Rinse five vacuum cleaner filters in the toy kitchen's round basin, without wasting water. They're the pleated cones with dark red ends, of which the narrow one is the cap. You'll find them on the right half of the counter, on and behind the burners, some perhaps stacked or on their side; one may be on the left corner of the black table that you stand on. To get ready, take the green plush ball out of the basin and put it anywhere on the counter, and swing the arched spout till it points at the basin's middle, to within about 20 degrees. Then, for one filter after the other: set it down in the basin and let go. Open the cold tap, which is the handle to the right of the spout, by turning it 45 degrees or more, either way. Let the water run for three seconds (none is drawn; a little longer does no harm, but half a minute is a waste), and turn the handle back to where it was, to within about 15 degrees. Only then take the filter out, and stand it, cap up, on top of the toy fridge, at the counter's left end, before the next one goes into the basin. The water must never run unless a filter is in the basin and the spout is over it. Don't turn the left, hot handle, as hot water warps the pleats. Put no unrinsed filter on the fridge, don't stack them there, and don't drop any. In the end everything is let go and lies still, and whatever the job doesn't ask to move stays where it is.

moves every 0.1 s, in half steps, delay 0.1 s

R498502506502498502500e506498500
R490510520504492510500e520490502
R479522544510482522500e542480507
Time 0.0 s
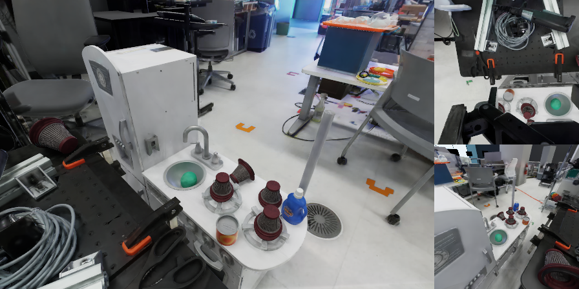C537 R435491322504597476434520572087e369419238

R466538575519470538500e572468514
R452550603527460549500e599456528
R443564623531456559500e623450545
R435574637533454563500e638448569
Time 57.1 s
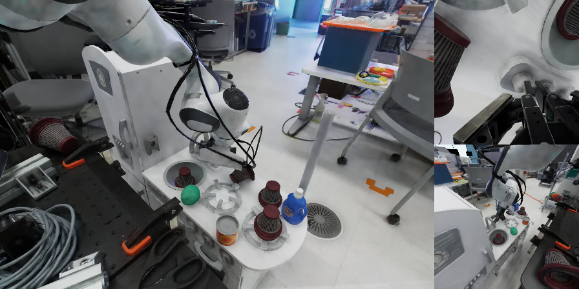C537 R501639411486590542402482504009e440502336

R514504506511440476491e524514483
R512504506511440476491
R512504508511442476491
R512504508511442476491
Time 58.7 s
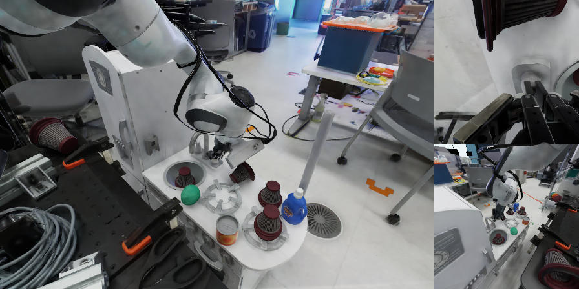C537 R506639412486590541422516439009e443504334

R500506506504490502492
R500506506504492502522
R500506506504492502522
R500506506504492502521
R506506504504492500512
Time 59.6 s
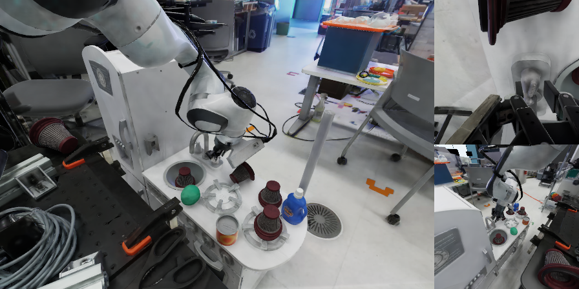C537 R505638413484589542425517436031e443504333

R502508502
R500504502
hold
hold
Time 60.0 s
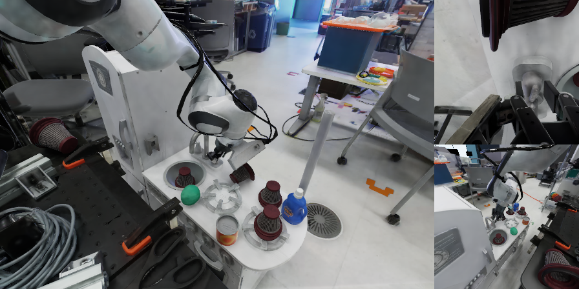C537 R505640413484589543425517436031e444506332

R504478488496508502500
R505458476494516504500
R489448452492526508500
R469440433492534510500
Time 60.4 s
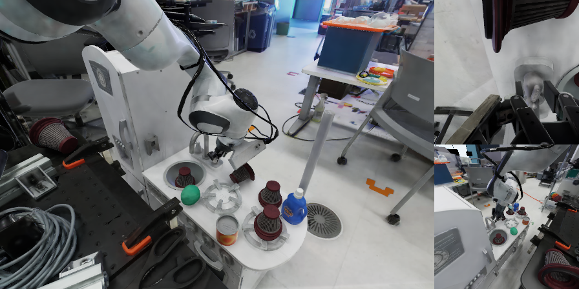C537 R506639412484589543424517437031e444505333

R456444427492534510500
R428456426490534508540
R406468428488534508540
R394476428488532506540
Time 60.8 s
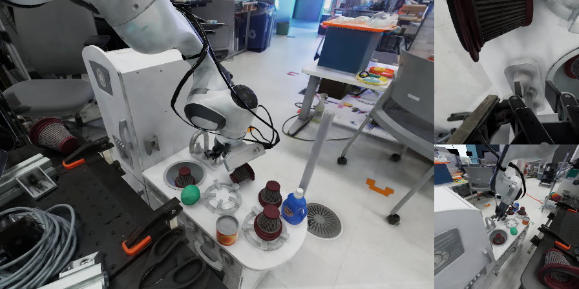C537 R504634405486589543415511449038e444494335

R387486440488532506535
R385490451488532506526
R389492458488530504518
R403500470488530504509
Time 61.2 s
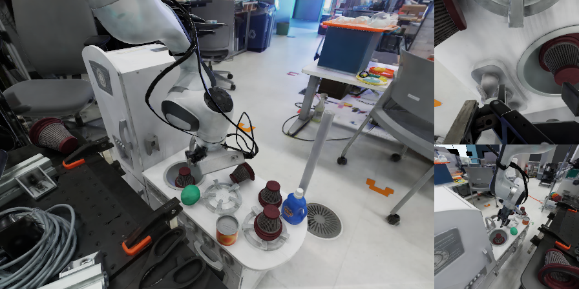C537 R490636401488590542408505462074e439486337

R419504478488528504500
R438508481490526502500
R452506483490524502500
R464508483490520500500
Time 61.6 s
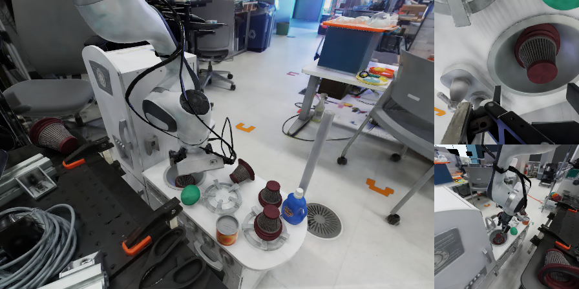C537 R479638400489591541404501472078e436485339

R476504483492516500500
R482508482492516498500
R488510484492514498500
R490514486492514498500
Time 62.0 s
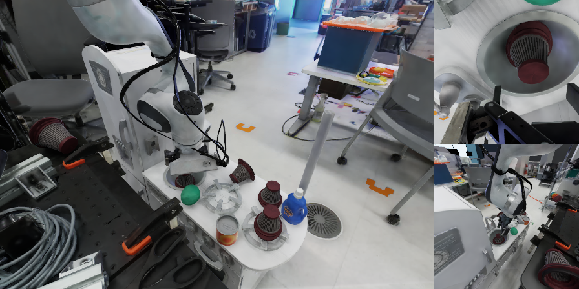C537 R475639401489591541403499476078e434485340

R490516490492514498500
R492518494492514498500
R492518496492514496500
R494514494492512496500
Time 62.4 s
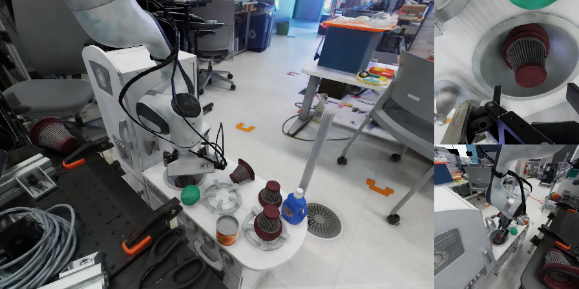C537 R474641400489591540402497479078e434487340

R496510494494510496500
R498506492494508496500
R500502490494508496500
R500500490494508496500
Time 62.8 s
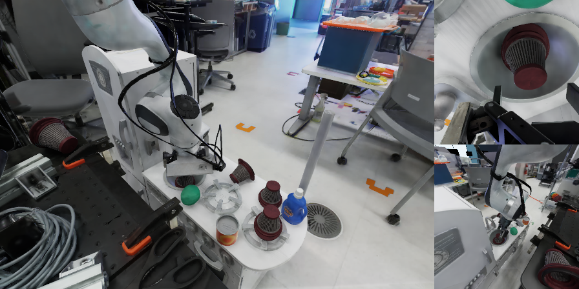C537 R474643401489591540402497481078e433488341

R500500488494508494500
R496500490494506496500
R494500492
R494500494
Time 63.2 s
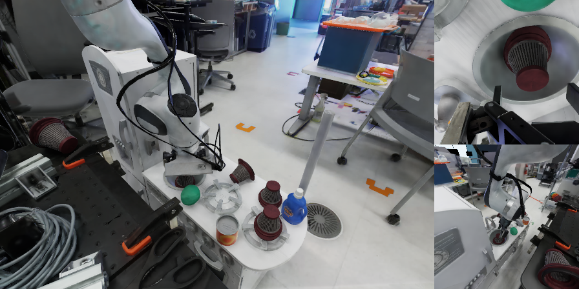C537 R474643401492592538401499484078e433488341

R496500492
R500498492
R502498494
R502496496
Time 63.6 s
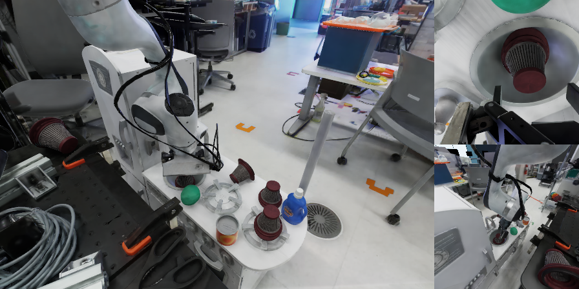C537 R474643400493593537401499484078e432488341

R502496498
R502496500
R502494500
R502494500
R500496500
R500496502
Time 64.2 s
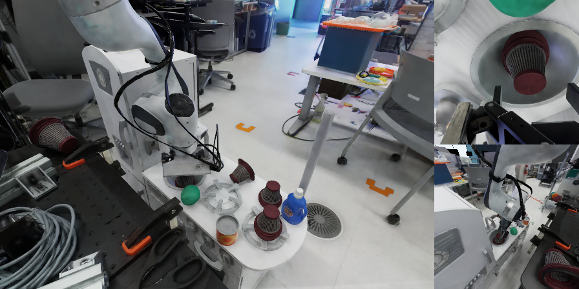C537 R474643400493593537401499484078e432488341

R498496502
R498496502
hold
hold
hold
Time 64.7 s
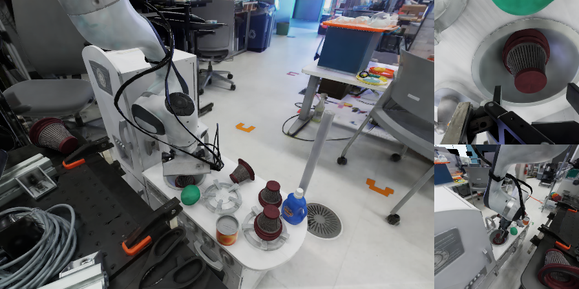C537 R474643400493593537401499485078e432488341

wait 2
R496522508502498504500
R494544516500498506500
R495564524500498506496
R497580532
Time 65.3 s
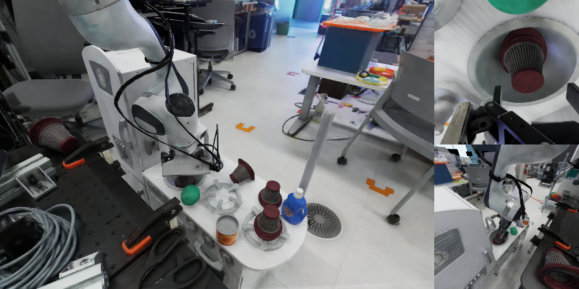C537 R473644400491592538401497484078e432489341

R503574528500500500483
R504562522500500498487
R506542516500498498490
R506526514
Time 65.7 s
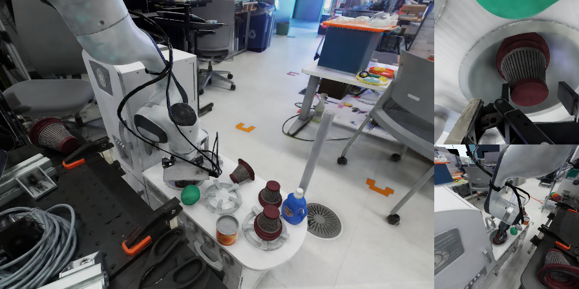C537 R472650402490592538401495485061e432496341

R506514514500498496460
R506508512498498498460
R506506510498498498460
R504506506498498498460
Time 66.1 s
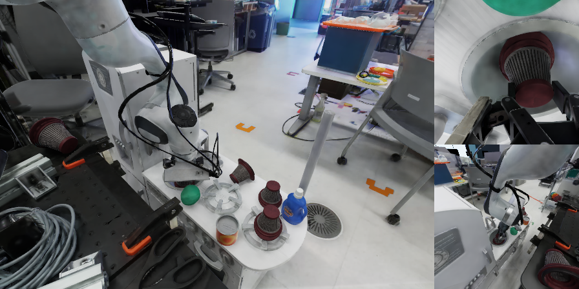C537 R472651403490592538401496485047e432497341

R502502506498498498460
R504498506498498498460
R504492506498498498460
R502486506
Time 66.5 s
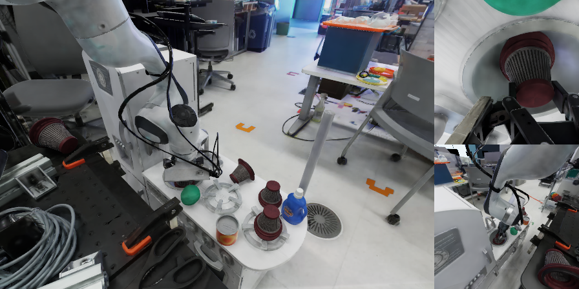C537 R472651403490592538401496485046e432497341

R504462498
R504442488496500498490
R507406468492500496490
R511378452490500496490
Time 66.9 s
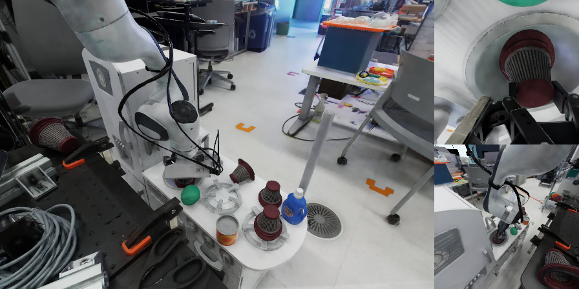C537 R473647403490592538401496485046e432493341

R520360430490500496490
R526354415488498496490
R518344426488498496490
R509338442488496496490
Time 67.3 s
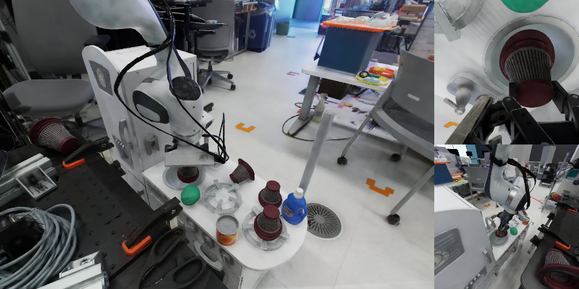C537 R478630396493593535401497488046e432476340

R494334478488498498490
R480330506488500500490
R473332525488500500490
R471334533488502500490
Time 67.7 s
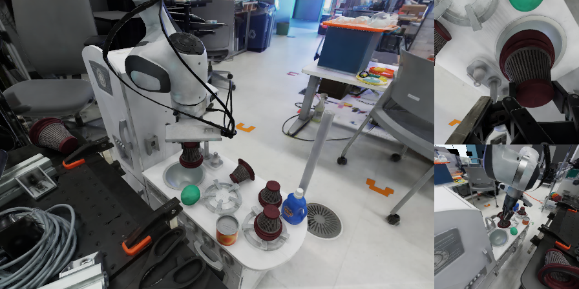C537 R481608393495595531401498487046e427456336

R475336535490502498490
R481338534490502498490
R485340534490502498490
R487340536490502498490
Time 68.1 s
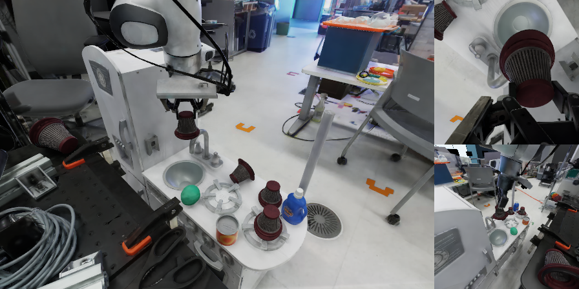C537 R478584398495596527401499488046e417442331

R489340538490504498490
R489338540492504498490
R487340546492504496490
R485340552492502496490e453456461
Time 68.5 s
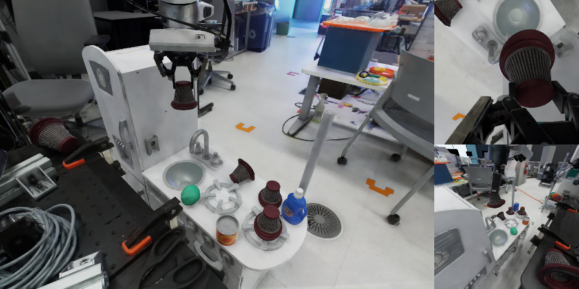C537 R477562403496597523401498490046e409432324

R474350573494502494490e455470473
R464360593496502494490
R456394601500502494490
R454422603500502492490
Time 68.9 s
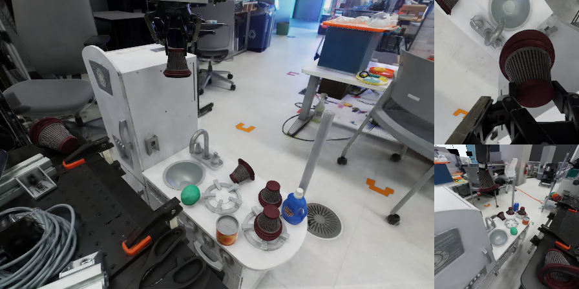C537 R472542411495598521400497491046e404426319

R456444597500502492490
R474462575500502492490
R474474579500502490490
R470484585502502490490
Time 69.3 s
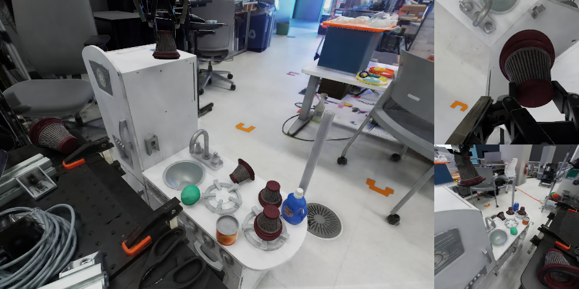C537 R464535421494597523400496492046e401426319

R458486599502502490490
R464490589502502492490
R460492593504502492490
R456492597506502492490
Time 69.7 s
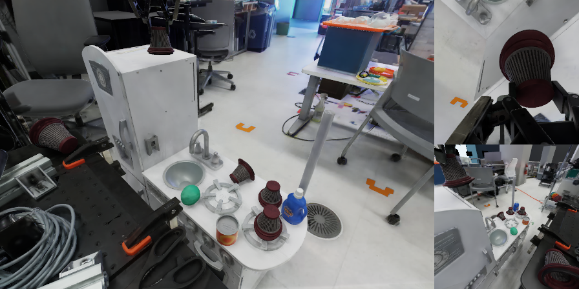C537 R458534429496597524400497494046e399428321

R448492607508502494490
R458490595506502494490
R456492599508502494490
R454492601508502494490
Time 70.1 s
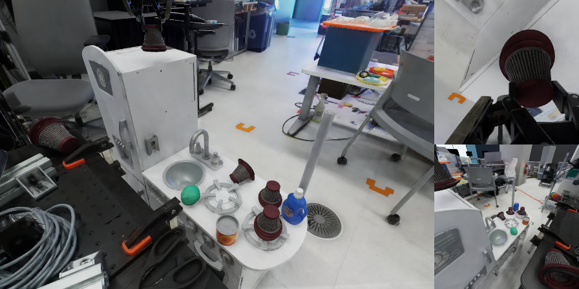C537 R451534438496596526400497494046e396431324

R446492609510502494490
R454494595508502494490
R450496599508502494490
R448496603508502494490
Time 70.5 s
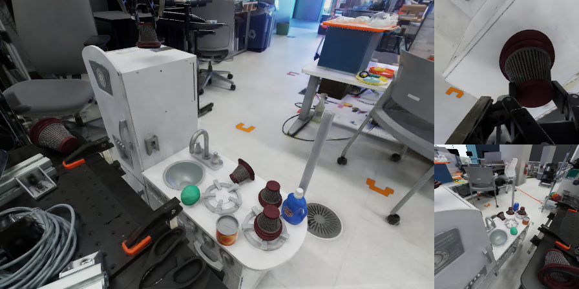C537 R444533447496596529400497495046e394435328

R440496611510502494490
R450496597508502494490
R446498597508502494490
R444500601508502494490
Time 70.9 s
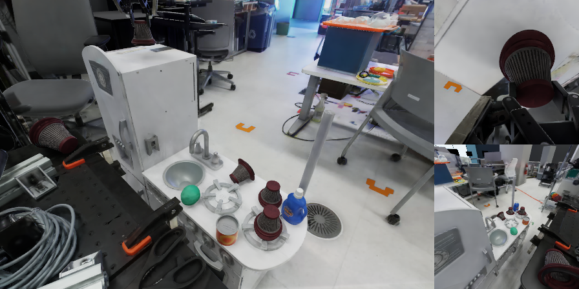C537 R438533457497595531400498497046e393440331

R440500603510502496490
R446500591508500496490
R454512581506500496490e487568538
R460520571506500496490
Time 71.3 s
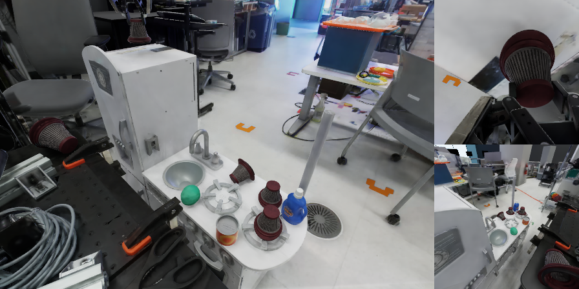C537 R431533466498594534400498498046e391445335

R465524565504500496490
R469524557504500494490
R475514549504498494490
R481514542504498496490
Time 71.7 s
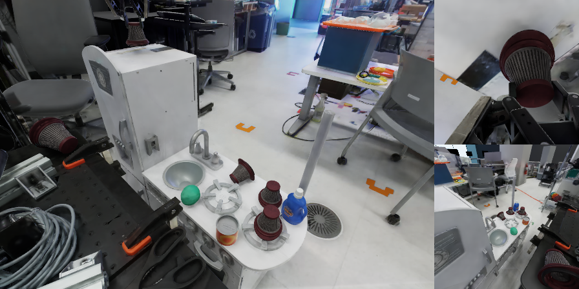C537 R428537470498594535400498499046e390450338

R485512538504498496490
R487514536
R487516536504500496490
R485516536504498496490
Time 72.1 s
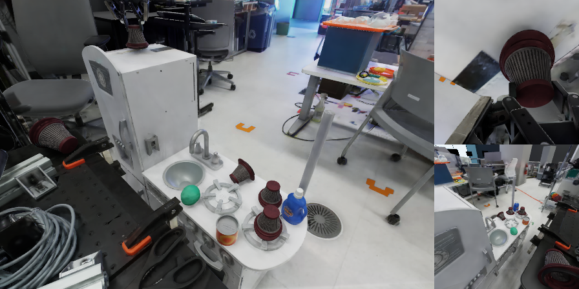C537 R427540471498594535400498498046e390453339

R485516536504498496490
R485510534506498496490
R487504534506498496490
R487500534506498496490
